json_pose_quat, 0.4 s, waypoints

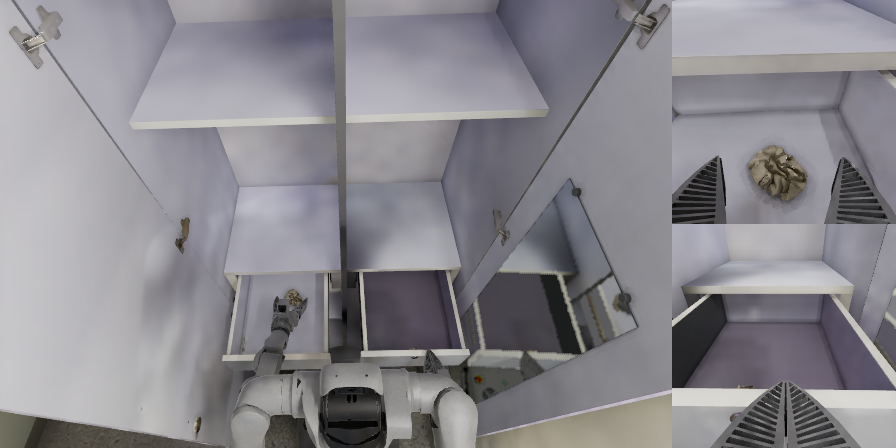R 211 -305 -10, 89 1 -46, 1 -100 0, 0. L 463 237 -78, 80 -5 -60, -6 -100 0, 119. Camera -144 10 1375, 57 2 -82, -1 -100 -3
{"right": {"position": [0.211, -0.305, -0.010], "rotation": [0.002, -0.855, -0.006, -0.518], "gripper": 0.000}, "left": {"position": [0.463, 0.237, -0.078], "rotation": [0.013, 0.894, -0.029, 0.446], "gripper": 0.119}}

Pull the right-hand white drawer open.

{"right": {"position": [0.210, -0.306, -0.010], "rotation": [0.001, -0.864, -0.003, -0.504]}, "left": {"position": [0.468, 0.244, -0.087], "rotation": [0.032, 0.892, -0.069, 0.445], "gripper": 0.120}}
